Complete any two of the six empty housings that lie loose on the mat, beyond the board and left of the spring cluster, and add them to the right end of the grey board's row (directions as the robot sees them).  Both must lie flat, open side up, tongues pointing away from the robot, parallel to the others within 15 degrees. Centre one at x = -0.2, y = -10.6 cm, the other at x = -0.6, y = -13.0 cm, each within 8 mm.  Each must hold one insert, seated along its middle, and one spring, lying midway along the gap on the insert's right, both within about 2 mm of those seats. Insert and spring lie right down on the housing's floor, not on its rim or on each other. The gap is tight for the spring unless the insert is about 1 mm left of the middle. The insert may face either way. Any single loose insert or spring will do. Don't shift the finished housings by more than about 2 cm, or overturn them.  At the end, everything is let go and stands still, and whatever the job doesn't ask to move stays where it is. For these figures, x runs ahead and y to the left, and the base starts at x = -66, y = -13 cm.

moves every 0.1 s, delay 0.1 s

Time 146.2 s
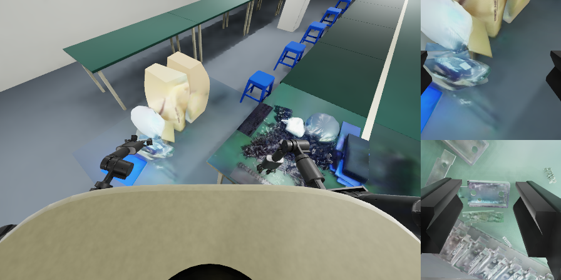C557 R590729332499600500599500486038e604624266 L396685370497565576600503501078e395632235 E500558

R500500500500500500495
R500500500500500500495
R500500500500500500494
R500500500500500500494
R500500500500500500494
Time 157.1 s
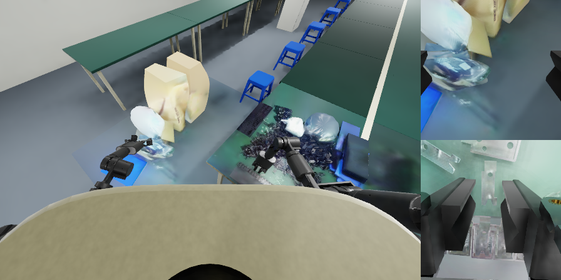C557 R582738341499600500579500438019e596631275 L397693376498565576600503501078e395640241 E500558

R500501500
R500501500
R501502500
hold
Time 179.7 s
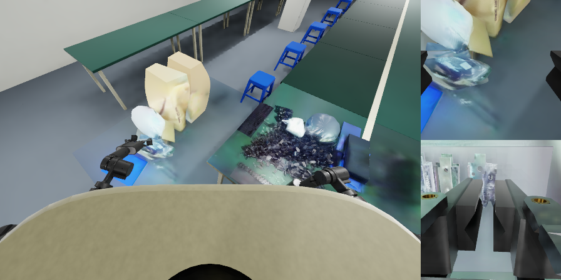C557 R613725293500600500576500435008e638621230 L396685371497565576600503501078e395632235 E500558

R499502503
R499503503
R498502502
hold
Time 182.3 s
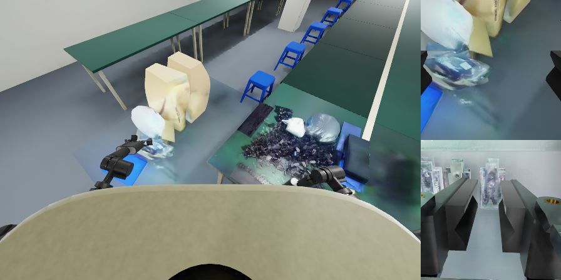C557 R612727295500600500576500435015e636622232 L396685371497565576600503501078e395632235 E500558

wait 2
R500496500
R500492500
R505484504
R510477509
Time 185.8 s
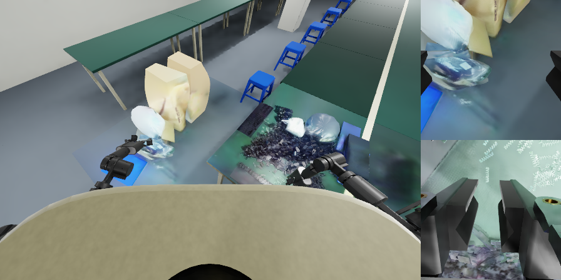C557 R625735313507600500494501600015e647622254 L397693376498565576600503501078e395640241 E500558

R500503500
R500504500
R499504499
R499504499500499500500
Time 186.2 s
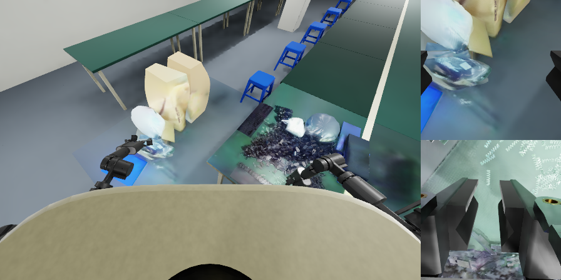C557 R625736313506600500493500600015e646622254 L397693376498565576600503501078e395640241 E500558

R499504500
R499503500
R500502500
R500502500
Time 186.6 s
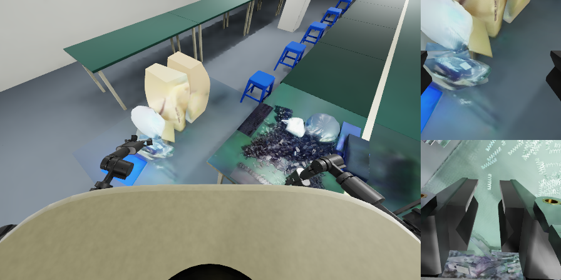C557 R625737313506600500492501600015e646623253 L397693376498565576600503501078e395640241 E500558

R500502500
hold
R500501501
R500502500
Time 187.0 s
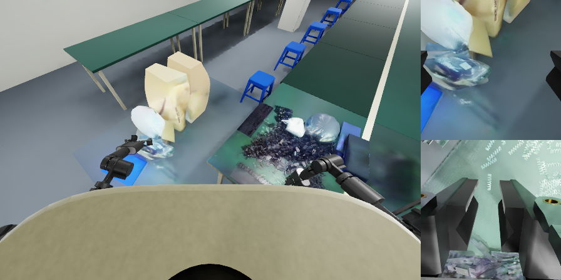C557 R625738312506600500492501600015e646623253 L397693376498565576600503501078e395640241 E500558

hold
R500501501
R500500500
hold
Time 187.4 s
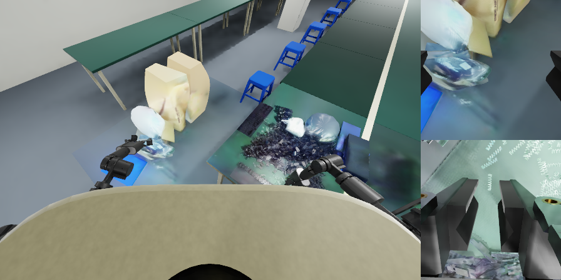C557 R625738313506600500492501600015e645623254 L398693377498565576600503501078e395640241 E500558

hold
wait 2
R500500500500500500495
R500500500500500500495
R500500500500500500495
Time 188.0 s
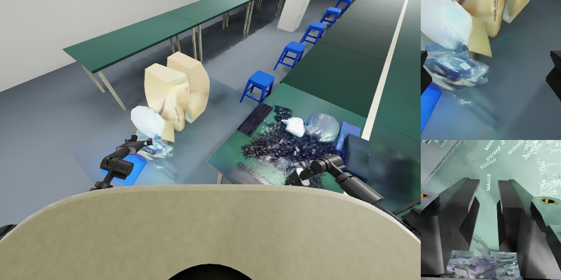C557 R624738313506600501491500600009e645623254 L397693376498565576600503501078e395640241 E500558

R500500500500500500495
R500501500500500500495
R500501499
R500500500
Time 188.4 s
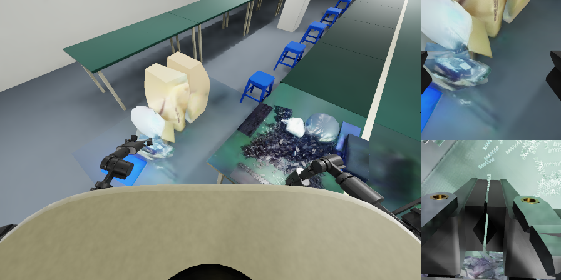C557 R625738313506600501492500600001e646623253 L397693376498565576600503501078e395640241 E500558

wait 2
R501496499
R501492499
R495484496
R489477493
R494486494501523500500
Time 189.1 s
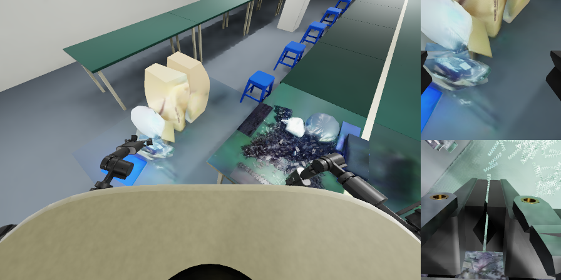C557 R622732312506600500492500600001e646623252 L397693376498565576600503501078e395640241 E500558

R500497498503546500500
R500500500504552500500
R499500499504551500500
R500500500504551501500
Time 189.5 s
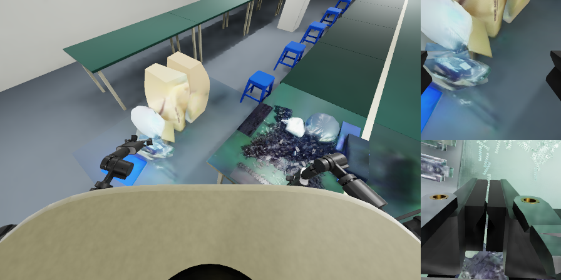C557 R622731311507600501563495577001e642626248 L397693376498565576600503501078e395640241 E500558

R499501499503551501500
R499501499503552500500
R499500499504552500500
R499500499504551501500
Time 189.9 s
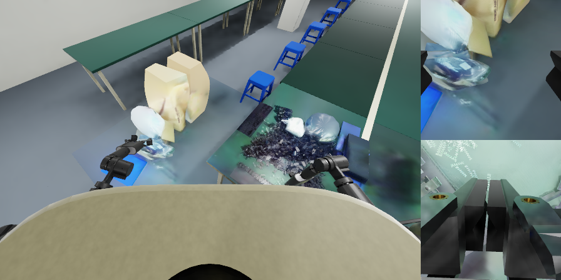C557 R622731311507600501600493506001e633632244 L397693376498565576600503501078e395640241 E500558

R500500499504551501500
R499501499502528500500
R499501499500505500500
hold
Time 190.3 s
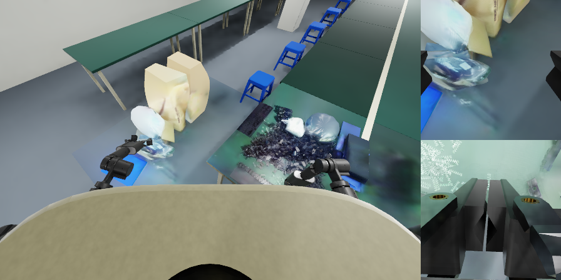C557 R622731311507600501592494462001e624636241 L397693376498565576600503501078e395640241 E500558

hold
R491502494499505502500e498501498
R472505480497516507500e494502491
R460506469495524509500e492503486
R467504474495519507500e493502488
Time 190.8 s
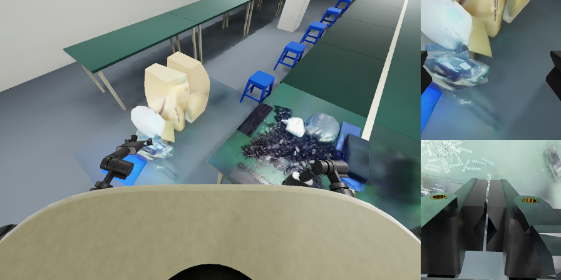C557 R613732304499600496581499442001e623637239 L397693376498565576600503501078e395640241 E500558

R486502489498507503500e497501495
R497500498
hold
hold
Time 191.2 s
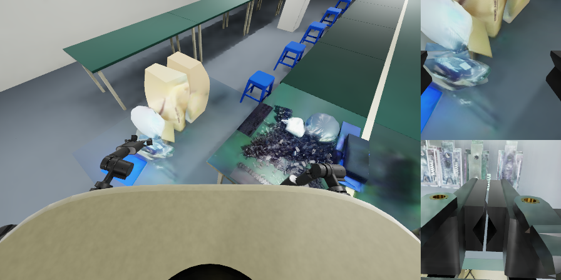C557 R608733301495600494578500437001e622637237 L397693376498565576600503501078e395640241 E500558

hold
R501502501
R501503501
R501503501
R500503502
R500503502
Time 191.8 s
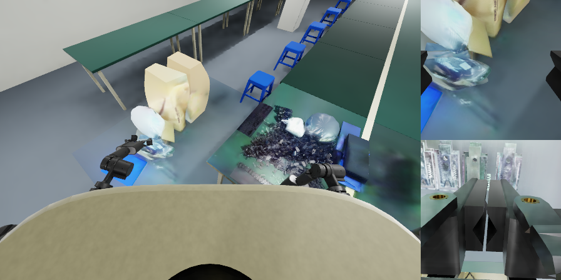C557 R609734301495600494578500437001e621637237 L397693376498565576600503501078e395640241 E500558

R501503502500501500500
R501503502
hold
hold
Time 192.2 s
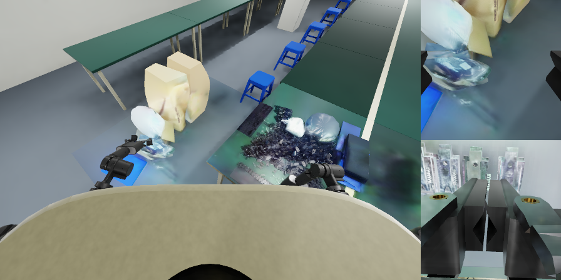C557 R609735301495600494577500436001e621638238 L397693376498565576600503501078e395640241 E500558

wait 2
R499501501
R498501502
R498501502
hold
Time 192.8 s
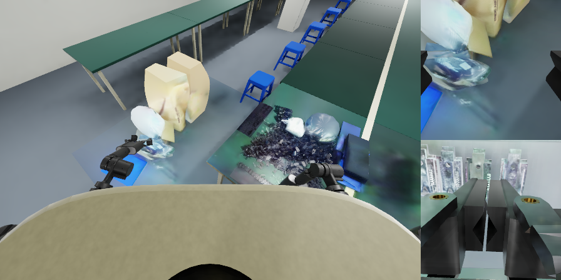C557 R608735302495600494577500436001e621638238 L397693376498565576600503501078e395640241 E500558

hold
hold
hold
R499501500
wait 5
R500500500500500500513
R499501499500500500513
R500501499500500500511
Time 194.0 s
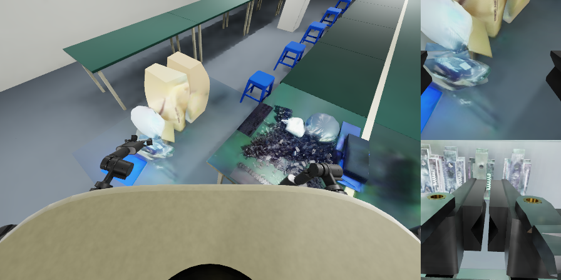C557 R608735302495600494577500436010e620638238 L397693376498565576600503501078e395640241 E500558

hold
hold
hold
hold
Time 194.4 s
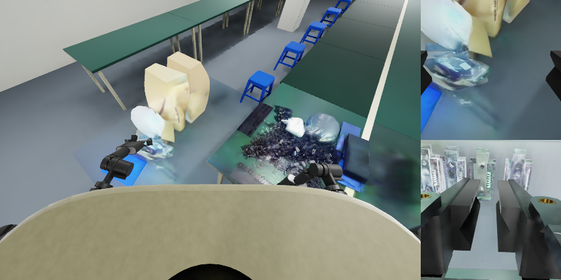C557 R608735302495600494577500436012e620638238 L397693376498565576600503501078e395640241 E500558

R500496500
R500492500
R505484504
R510477509
R507486506501477501500
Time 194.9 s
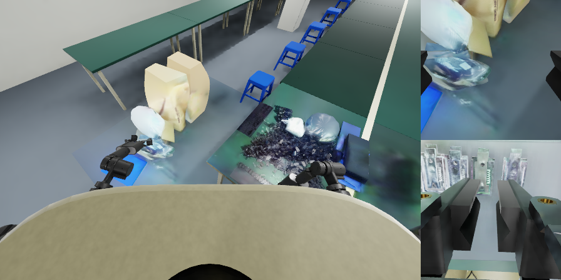C557 R610729304495600494577500437012e624636239 L397693376498565576600503501078e395640241 E500558

R502497502502453503500
R500500501502448503500
R501500501503449503500
R501500499503449503500
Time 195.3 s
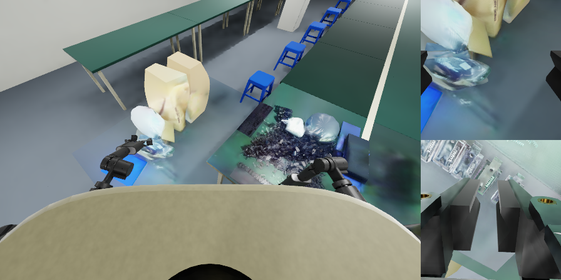C557 R610728304494600494599506509012e634632243 L397693376498565576600503501078e395640241 E500558

R501499500502449502500
R501500501502448502500
R501500501503448503500
R501500501503449503500
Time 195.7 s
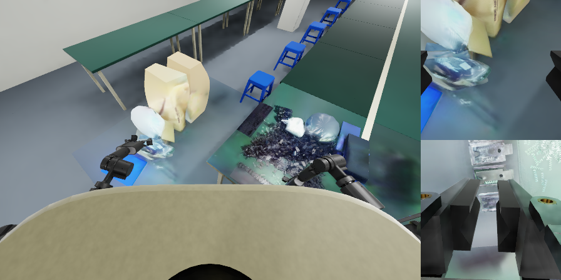C557 R609728304494600494561508579012e643626248 L397693376498565576600503501078e395640241 E500558

R501500500502449503500
R501500500501472501500
R501500500500495500500
hold
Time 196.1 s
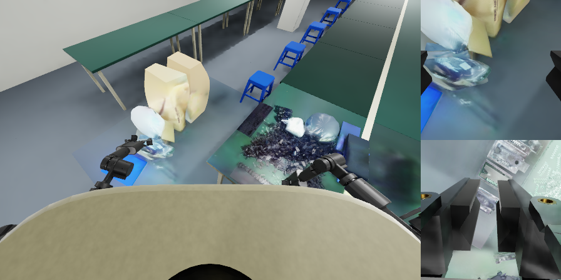C557 R610728304495600494520507598012e647622251 L397693376498565576600503501078e395640241 E500558

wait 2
R512505513501502497500e496503505
R537514539503505493500e486507516
R552518550504507491500e479509524
R541514536502506493500e483506520
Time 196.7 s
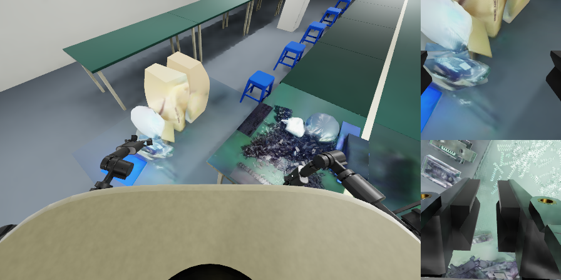C557 R624733317503600497527502596012e644623255 L397693376498565576600503501078e395640241 E500558

R516506513500503497500e492502511
R502501502
hold
hold
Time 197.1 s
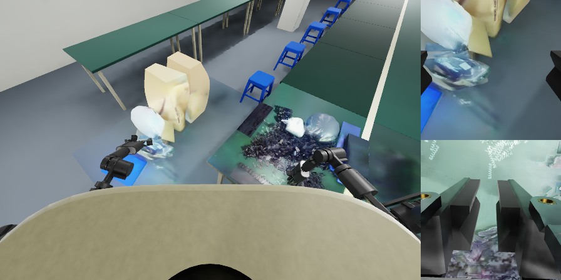C557 R628735321506600497529501596012e641625259 L397693376498565576600503501078e395640241 E500558

hold
R500502500
R500503501
R500503501500499500500
R500504500
R500504500
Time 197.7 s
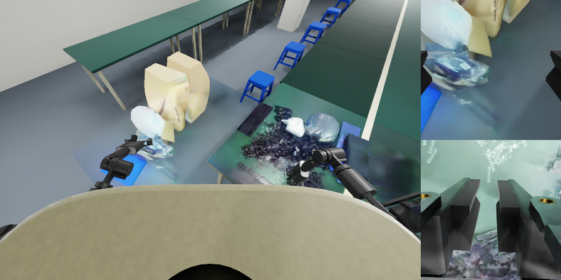C557 R628736321505600497529501596012e640625259 L397693376498565576600503501078e395640241 E500558

R499504501
R500504501500499500500
R500502501
R498501501
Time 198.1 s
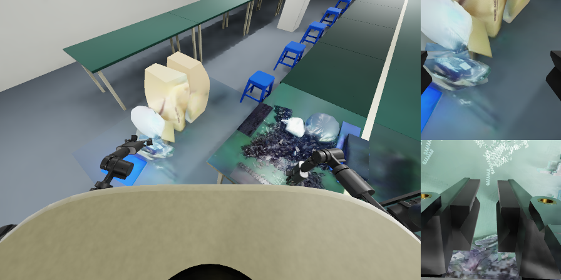C557 R628737321505600497528501596012e639625260 L397693376498565576600503501078e395640241 E500558

R497502501
R498502500
hold
hold
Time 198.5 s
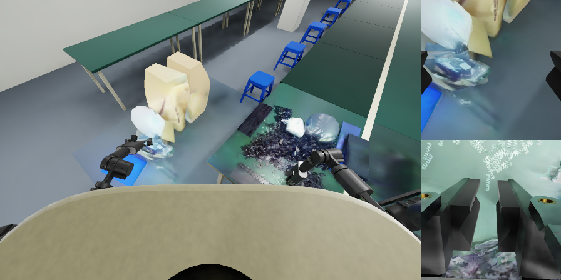C557 R627738321505600497528501596012e639626260 L397693376498565576600503501078e395640241 E500558

R500501501
hold
R500501500
R500502500
hold
R500502500
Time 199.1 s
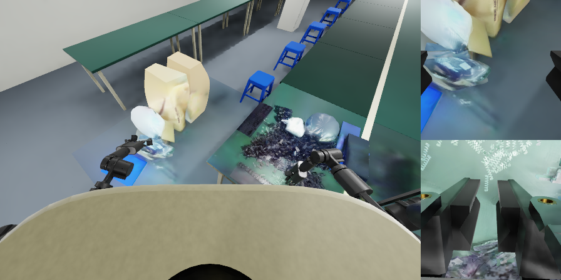C557 R627738322505600497528501596012e639626260 L398693377498565576600503501078e395640241 E500558

R500500500
R500500500
hold
hold
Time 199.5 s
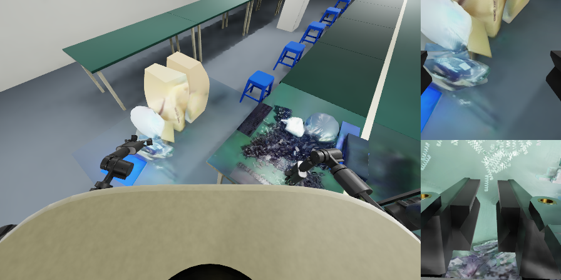C557 R627738322505600498527501596012e639626260 L397693376498565576600503501078e395640241 E500558

hold
R500501500500500500495
R500501500500500500495
R500501500500500500495
R500500499500500500496
hold
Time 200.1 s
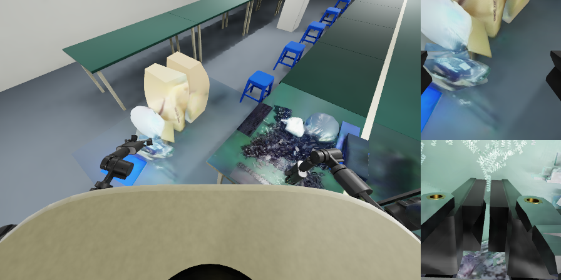C557 R627738322506600499527500596001e639626260 L397693376498565576600503501078e395640241 E500558

hold
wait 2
R500496500500500500507
R500493500
R496480492
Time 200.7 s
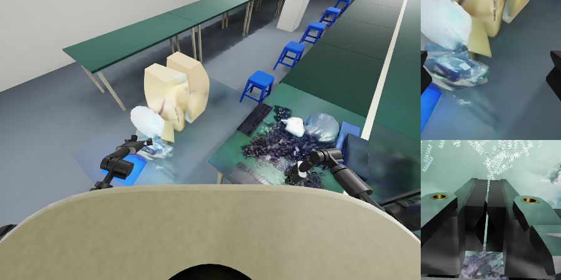C557 R627737321505600498527501596001e640625259 L397693376498565576600503501078e395640241 E500558

R492468485
R496481488501523499500
R499496498503546499500
R500500501504551499500
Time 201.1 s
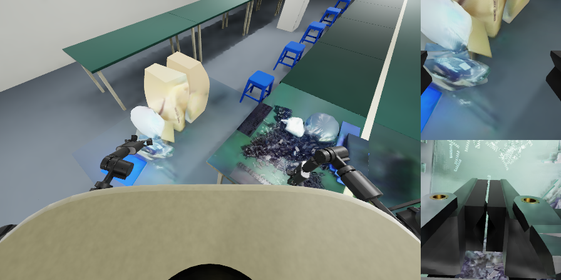C557 R625729318506600498560499580001e641626255 L397693376498565576600503501078e395640241 E500558

R500500499503552499500
R499501499503552499500
R499500501504551499500
R500500501504551499500
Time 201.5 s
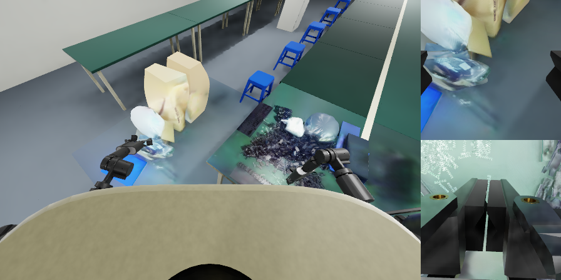C557 R625729318506600498599494511001e632632252 L397693376498565576600503501078e395640241 E500558

R500500500503552499500
R499500499503552499500
R500500501504551499500
R500500500502528500500
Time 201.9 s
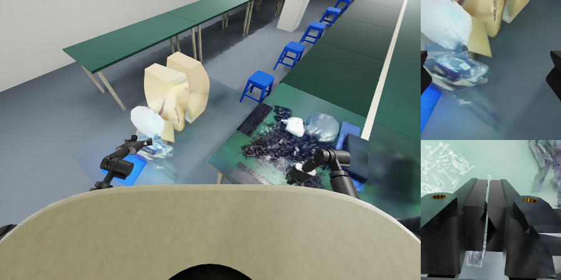C557 R626729318506600498576494435001e622636250 L397693376498565576600503501078e395640241 E500558

R499500500500505500500
hold
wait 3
R493504488500499502500e499502488
R477510459499498506500e498505464
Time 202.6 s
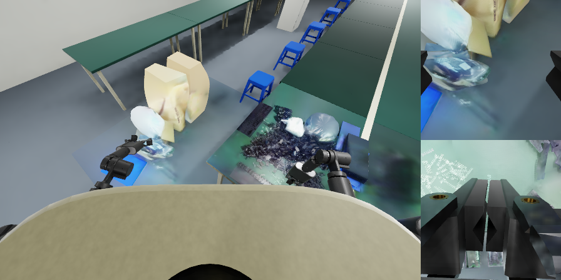C557 R624729316505600498573495432001e618638246 L397693376498565576600503501078e395640241 E500558

R468512438497497509500e497504447
R474509446497497508500e497501457
R488504475498499503500e498500480
R498501494
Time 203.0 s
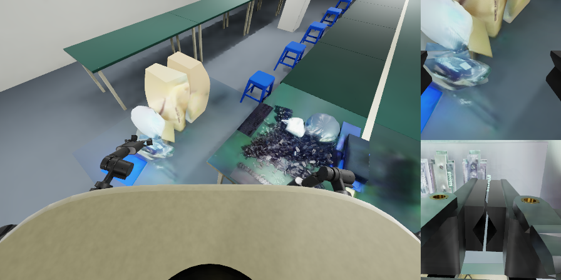C557 R614733296495600494575500434001e617639232 L398693377498565576600503500078e395640241 E500558

hold
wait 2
R499502501
R499503502501499500500
R499503502
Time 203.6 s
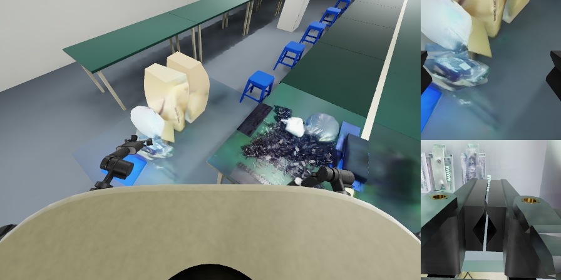C557 R614733297495600495576500435001e617639232 L397693376498565576600503501078e395640241 E500558

R499503502
R500503502
R500503502
R499503502
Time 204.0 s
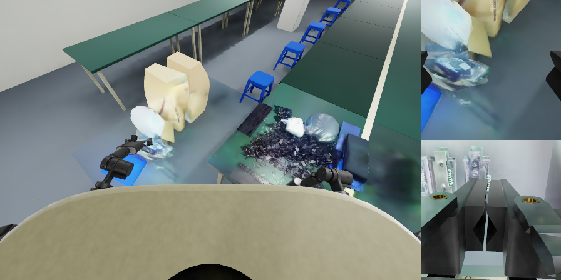C557 R614734298495600495576500435001e617639233 L397693376498565576600503501078e395640241 E500558

hold
hold
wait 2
R500501501
R500502502
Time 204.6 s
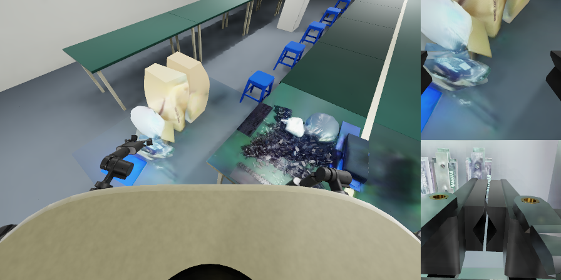C557 R613735298495600495576500435001e616639233 L397693376498565576600503501078e395640241 E500558

R499501502
hold
hold
hold
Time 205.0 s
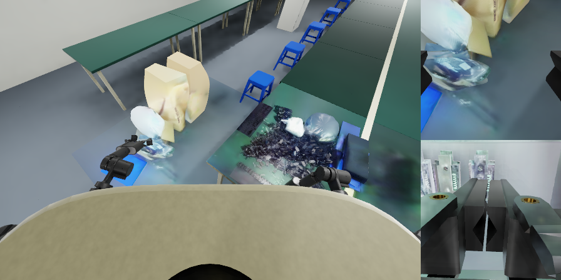C557 R613735299495600495576500435001e616639234 L397693376498565576600503501078e395640241 E500558

hold
R500500500499499500514
R500500500500499500512
R500500500500500500508
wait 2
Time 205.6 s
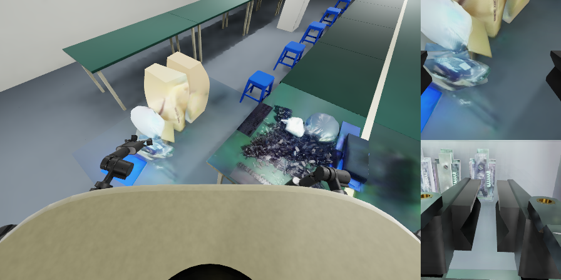C557 R613735299495600495576500435011e616639234 L397693376498565576600503501078e395640241 E500558

hold
hold
R500495500500500500540
R501490500500500500540
